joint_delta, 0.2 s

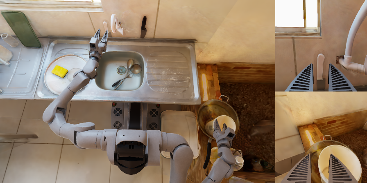R joints -153 3 71 -137 47 -39 23, 158 -634 281, 72 -33 -62, -42 -91 -1, 53. L joints 62 63 21 -124 -74 21 37, 725 243 554, 99 -10 -9, -10 -99 0, 44. Camera -16 -23 1402, 34 1 -94, 4 -100 0

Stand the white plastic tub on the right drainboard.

R515507478515472533505502 L499500499500501500500501
